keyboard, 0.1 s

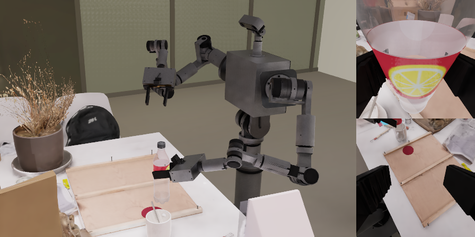R -99 573 1785, -12 74 -66, -98 0 17, 71. L -65 722 1406, -87 31 39, 41 0 91, 59. Camera 928, 0 34 94, 100 0 0

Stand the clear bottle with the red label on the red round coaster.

L> f1 i4 q1 l2 x11
